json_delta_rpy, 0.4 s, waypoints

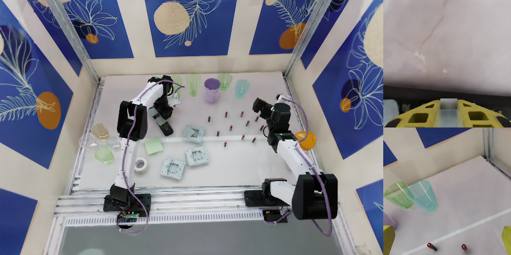R 367 -337 205, 93 -17 -34, -27 -92 -29, 93. L 437 158 34, -1 1 -100, -79 -61 0, 13. Camera -203 24 971, 52 -1 -86, -3 -100 -1

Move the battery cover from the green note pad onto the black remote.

{"right": {"rotation": {"roll": 0.0, "pitch": -0.1, "yaw": 0.0}}, "left": {"position": {"x": 1.2, "y": -0.2, "z": -0.2}, "rotation": {"roll": 0.0, "pitch": -0.1, "yaw": 0.1}, "grip": 0.33}}
